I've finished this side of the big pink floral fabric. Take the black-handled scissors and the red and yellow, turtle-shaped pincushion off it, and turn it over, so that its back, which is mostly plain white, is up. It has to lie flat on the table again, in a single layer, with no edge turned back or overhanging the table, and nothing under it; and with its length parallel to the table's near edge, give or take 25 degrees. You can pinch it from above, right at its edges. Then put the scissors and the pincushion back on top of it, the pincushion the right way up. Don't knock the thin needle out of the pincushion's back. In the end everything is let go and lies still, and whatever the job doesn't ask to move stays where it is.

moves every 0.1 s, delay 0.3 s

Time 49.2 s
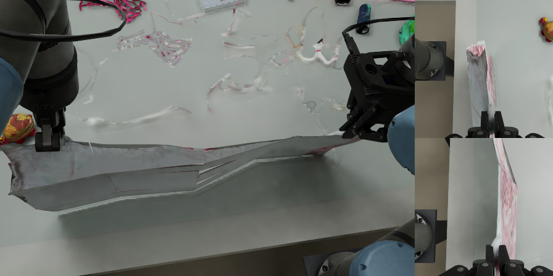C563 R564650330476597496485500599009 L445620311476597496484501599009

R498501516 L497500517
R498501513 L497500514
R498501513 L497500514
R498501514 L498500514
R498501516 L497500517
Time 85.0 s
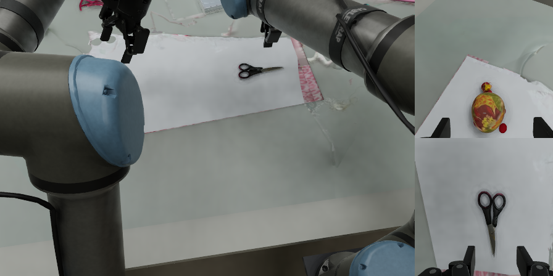C563 R538682416500600500492500600048 L443674396455582463437500577087

hold
hold
hold
hold
hold
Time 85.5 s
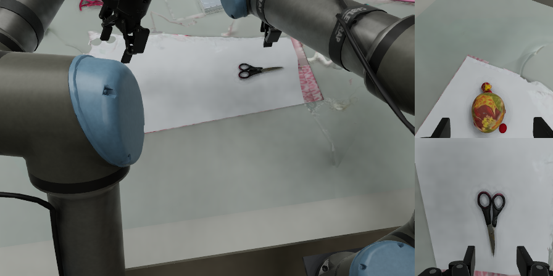C563 R538682416500600500492500600048 L443674396455582463437500577087

hold
hold
hold
hold
hold
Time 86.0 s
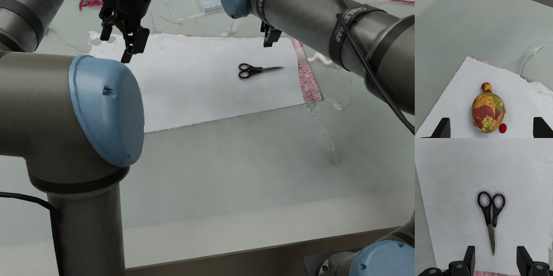C563 R538682416500600500492500600048 L443674396455582463437500577087

done
